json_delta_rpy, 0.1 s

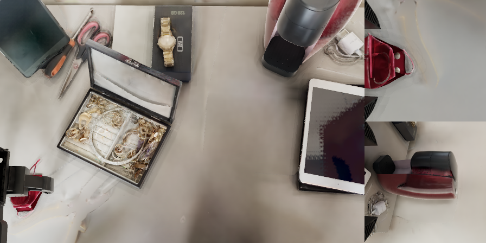R 368 -331 218, 93 27 -27, 28 -96 1, 94. L 308 387 0, 0 0 -100, 4 100 0, 94. Camera 173 55 954, 27 -2 -96, -6 -100 0

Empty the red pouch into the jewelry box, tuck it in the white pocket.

{"left": {"position": {"x": -0.2, "y": -0.3, "z": -2.2}}}
